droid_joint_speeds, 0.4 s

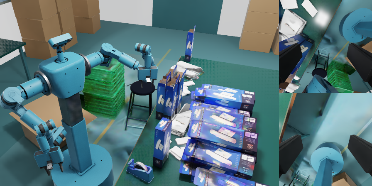R joints 133 -108 91 115 -27 -142 -153, 381 -410 238, 23 0 -97, -63 -76 -15, 72. L joints -152 -67 122 -116 -83 142 -35, 420 417 455, -3 1 -100, -67 -75 1, 72. Torso joints 259. Base. Head 0 41. Camera 1376 -814 1454, -53 63 -56, 77 64 0

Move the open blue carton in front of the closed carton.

[0.00, 0.00, 0.00, 0.00, 0.00, 0.00, 0.00, 0.00, 0.00, 0.00, 0.00, 0.00, 0.00, 0.00, 0.00, 0.00, 0.000, 0.021, -0.045, -0.067, 0.00, 0.00]
